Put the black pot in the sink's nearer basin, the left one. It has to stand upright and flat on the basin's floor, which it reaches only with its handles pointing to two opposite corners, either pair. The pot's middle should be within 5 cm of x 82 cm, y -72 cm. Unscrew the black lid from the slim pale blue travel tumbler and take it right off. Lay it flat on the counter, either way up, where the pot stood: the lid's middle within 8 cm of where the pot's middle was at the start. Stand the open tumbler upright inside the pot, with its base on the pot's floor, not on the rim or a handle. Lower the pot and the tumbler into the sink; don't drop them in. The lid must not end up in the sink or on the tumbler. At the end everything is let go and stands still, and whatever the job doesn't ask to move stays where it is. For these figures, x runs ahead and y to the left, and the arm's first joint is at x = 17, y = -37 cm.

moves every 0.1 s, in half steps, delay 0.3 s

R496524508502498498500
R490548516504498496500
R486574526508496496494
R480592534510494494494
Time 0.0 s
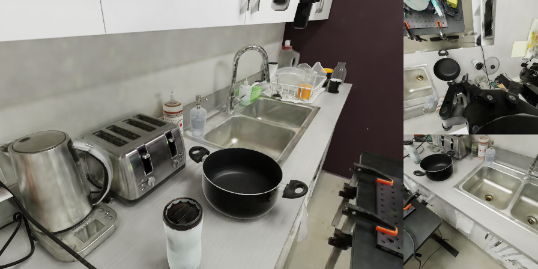C528 R530506345483596480438474426087e658435329

R480600536512494494495
R482578530510494496500
R482576532510494496500
R482576534512494496500
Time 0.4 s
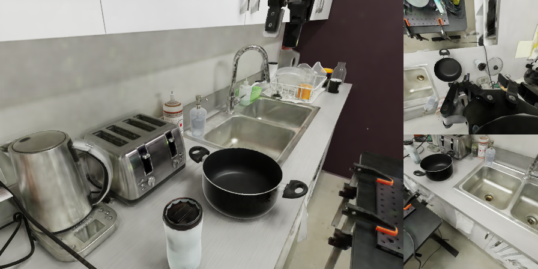C528 R529517348486597482438478425081e654434331

R482584538512494496500
R486570534510494496500
R486574534510494496492
R484576538510494496492
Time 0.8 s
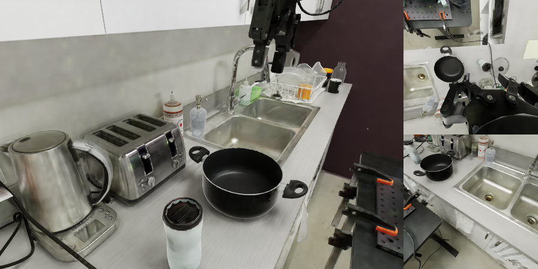C528 R526528352489598486439482423081e646433333

R480586540512494496494
R484572532510496496500
R482576532510496496500
R482578534510496496500
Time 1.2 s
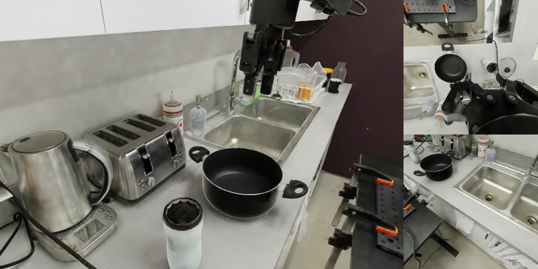C528 R525538355492599489440486421073e640433336

R480584538510498494500
R484570532508500496500
R480574530508500496492
R478576532510500496492
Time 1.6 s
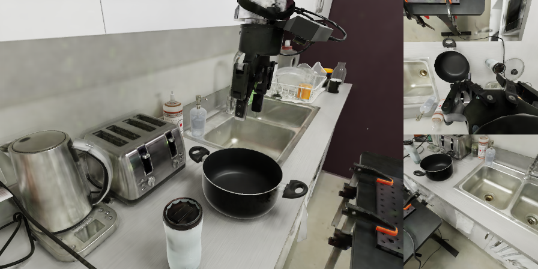C528 R523550359495600493442491419073e632434340

R474584534510500494494
R476568528508500496500
R472572528
R472576530
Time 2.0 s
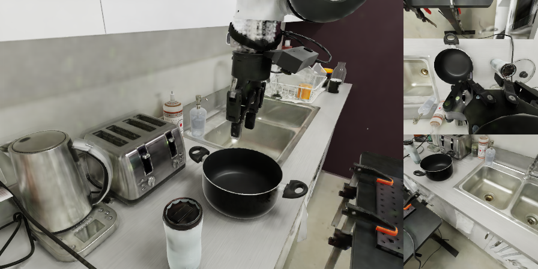C528 R521563364499600497443497418065e622436345

R472584532504500500500
R476572528
R476574528502500500492
R476572526502502502492
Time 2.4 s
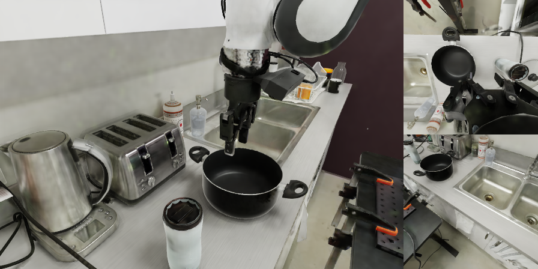C528 R519572366500600499444499417065e614439349

R478568526502502502494
R482562524
R482552520
R484542516
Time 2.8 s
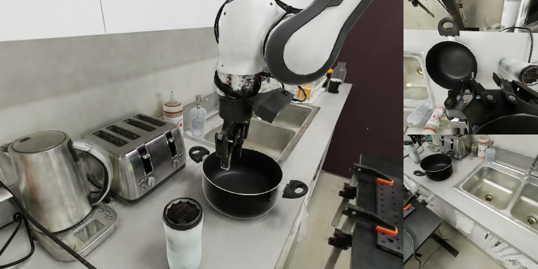C528 R518584369500600499445499416057e606443354

R486532514
R486526512
R488522510
R488520510
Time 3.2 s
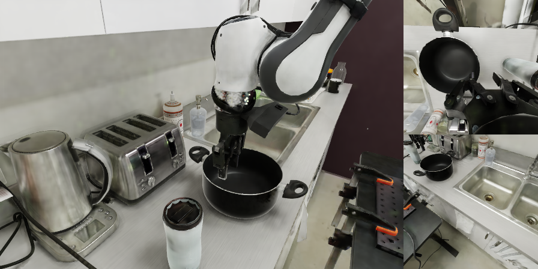C528 R517592371501600499445499416057e600447358

R490518508
R490518508
R492514508
R492508508
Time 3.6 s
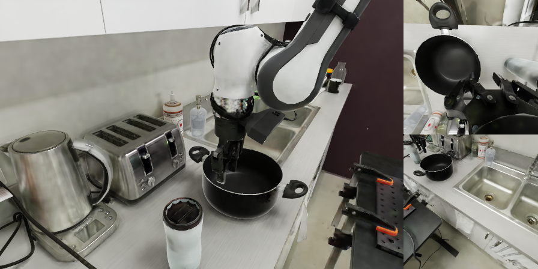C528 R516595371501600498445499416057e598449359

R492504508
R492500508
R492498508
R494498506
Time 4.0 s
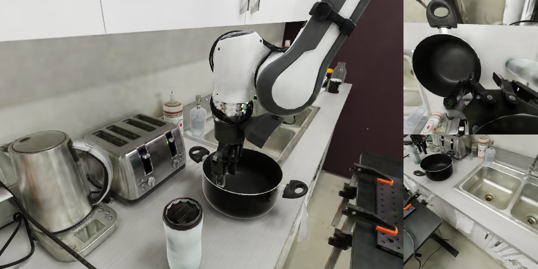C528 R516598371501600498445499416057e596450360

R496500502
hold
hold
hold
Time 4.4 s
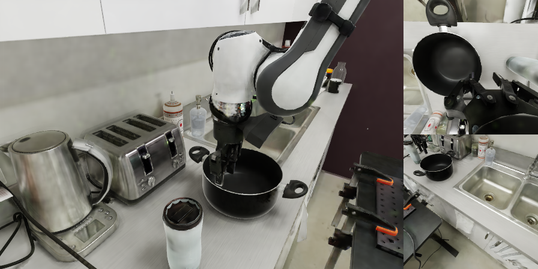C528 R515597372500600500444500417057e596450360

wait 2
R500522502
R498546502
R498574500
R496594500498498498500
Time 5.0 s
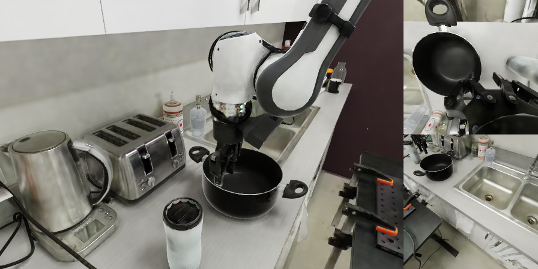C528 R515598372500600500444500417057e595451360

R494582498
R492572500
R492560502
R492538502
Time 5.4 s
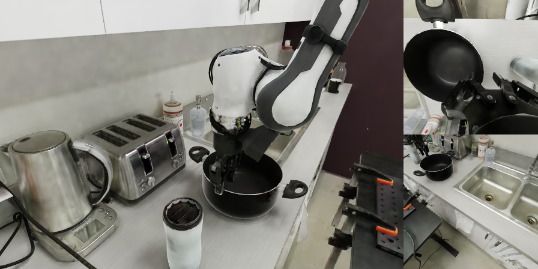C528 R516608372500600500445500417057e590456361

R494520500
R494506500500500502460
R496498500500500502460
R498496500500500500460
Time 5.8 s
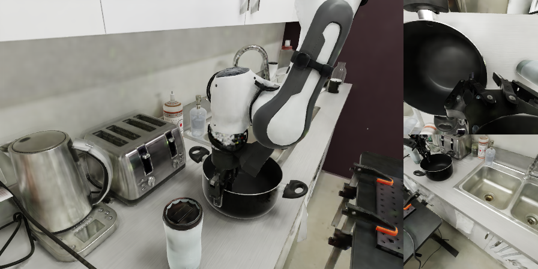C528 R515616372501600499445500416057e585461363

R500496500500500500460
R502496500500500500466
R502498500500500500476
R502498500500500500486
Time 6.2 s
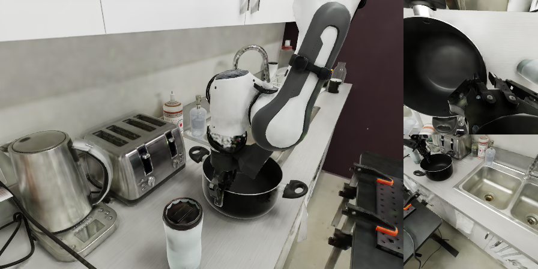C528 R514616372500600499445499416024e585462363

hold
hold
hold
hold
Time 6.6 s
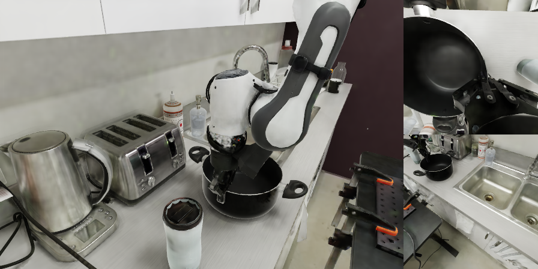C528 R514616372500600499445499417005e585461363

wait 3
R506480492
R510462484
R512444478
R514430472
R512438476
R512448486
R512460494
R510468500
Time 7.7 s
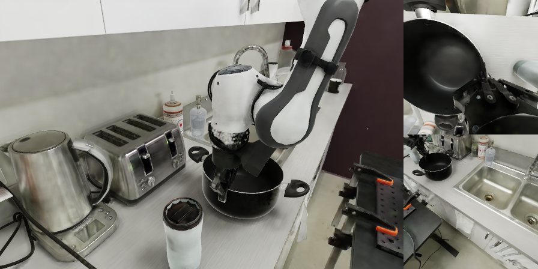C528 R515612369499600499446499416005e587459362

R506474500
R502482498
R500490498
hold
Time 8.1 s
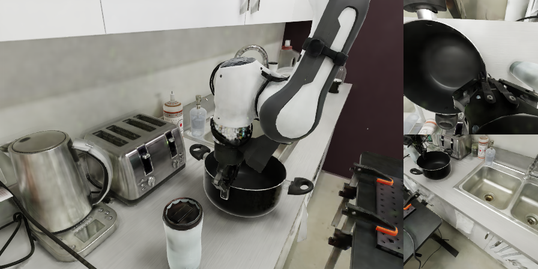C528 R516608369500600499445499416005e589456361

hold
R498506502
R498506502
R496506502
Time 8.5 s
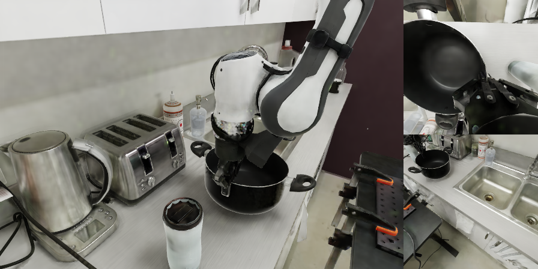C528 R517606368500600499445499416005e591454360

R496506500
R496506500
R496506500
R496504500
R496504502
R496504502
R494502502
R494502502
R494500502
R496500502
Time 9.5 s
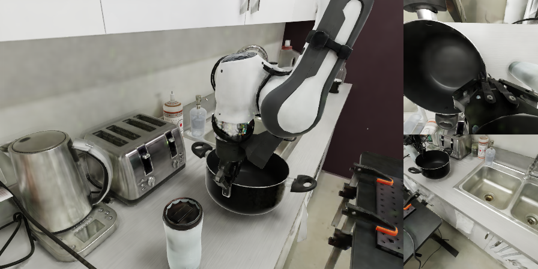C528 R517607369500600499445499417005e591454360

hold
R516490514500496500495
R534482530500494500495
R556478546500492500495
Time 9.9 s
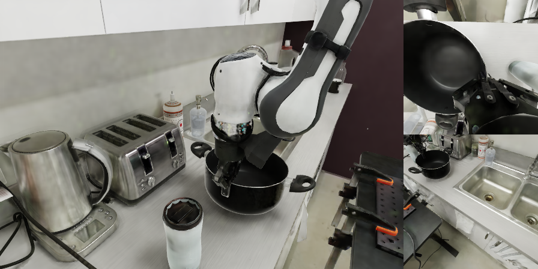C528 R516607369500600499445499417005e591455361

R576474558502490500495
R588468562502488500495
R574468544502490502495
R574468540502490502495
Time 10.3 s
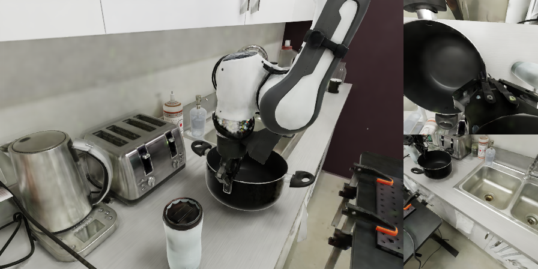C528 R520607375501600499448499415005e593454363

R576470540502488502495
R582472546502488502495
R568474538502490504495
R570474544502490504495
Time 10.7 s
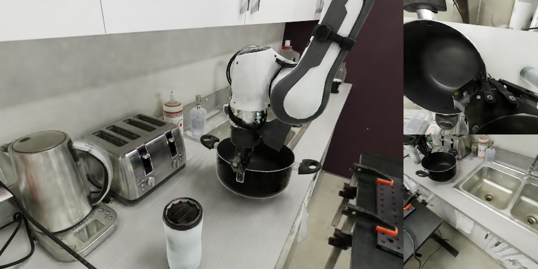C528 R530605383501600499453500412005e598451366

R570474546502488504495
R576474552502488504495
R564474540502490504495
R564474544502490504495
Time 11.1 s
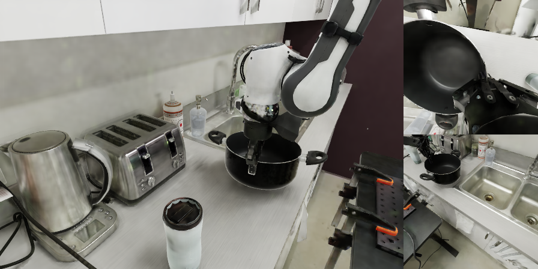C528 R540604391502600499458499409005e603448368

R562474546502488504495
R566474554502486504495
R554476544502490504495
R552480552502488504495
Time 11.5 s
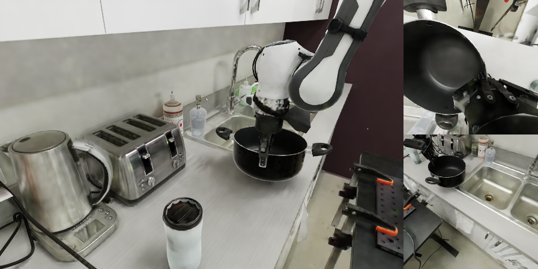C528 R548604398502600498463499407005e608447370

R548482558504486504495
R548484570504484504495
R536484558504488504495
R526486568504486504495
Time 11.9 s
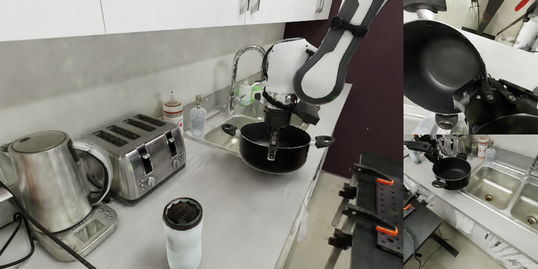C528 R556603407502600498469499405005e612446373

R516490576504484504495
R510494590502480504495
R504498576502484504495
R502504580500484502495
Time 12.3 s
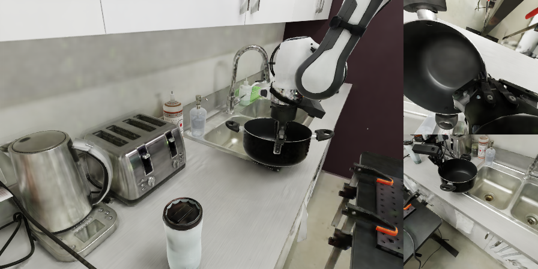C528 R563602417501600499477499403005e616446376

R500508582500484502495
R498510590500482500495
R494508576500486502495
R494512582500484502495
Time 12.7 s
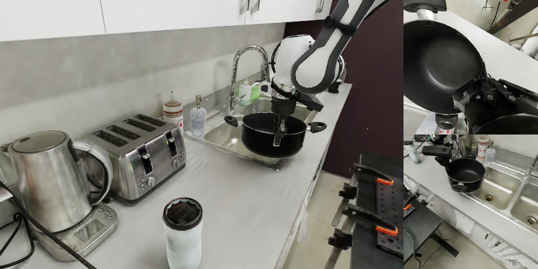C528 R566603429501600499486499401005e617448381

R494516586500482500495
R496518594502480500495
R494514580502484500495
R494522584502484500495
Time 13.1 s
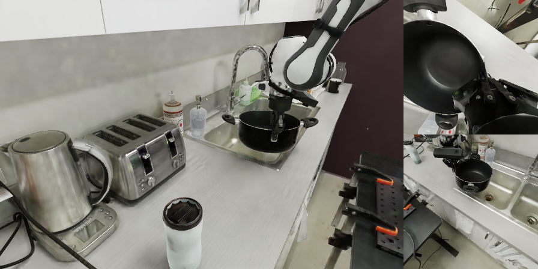C528 R567604439500600499493499400005e618452386

R496528586502482500495
R496532594502480500495
R496528580502484500495
R496540578502486500495
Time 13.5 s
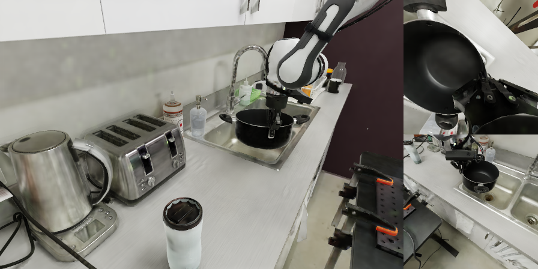C528 R567607450500600498501498400005e618457393

R496552576502486500495
R494562578504484500495
R494554566504488500495
R496566556504490500495
